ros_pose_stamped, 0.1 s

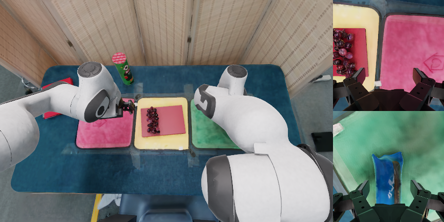R 624 -266 29, -1 0 -100, -91 41 0, 72. L 542 197 138, 0 -1 -100, -14 99 -1, 85. Camera 231 -57 881, 40 6 -91, 5 -100 -4
right_pose: {position: {x: 0.6244, y: -0.2664, z: 0.0285}, orientation: {x: 0.545, y: -0.838, z: 0.000, w: 0.004}}
right_gripper: {position: 0.0720}
left_pose: {position: {x: 0.5423, y: 0.1971, z: 0.1379}, orientation: {x: -0.070, y: 0.998, z: -0.003, w: 0.001}}
left_gripper: {position: 0.0845}

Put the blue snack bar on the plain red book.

right_pose: {position: {x: 0.6262, y: -0.2652, z: 0.0207}, orientation: {x: 0.546, y: -0.838, z: -0.002, w: 0.001}}
right_gripper: {position: 0.0719}
left_pose: {position: {x: 0.5421, y: 0.1970, z: 0.1378}, orientation: {x: -0.070, y: 0.998, z: -0.003, w: 0.000}}
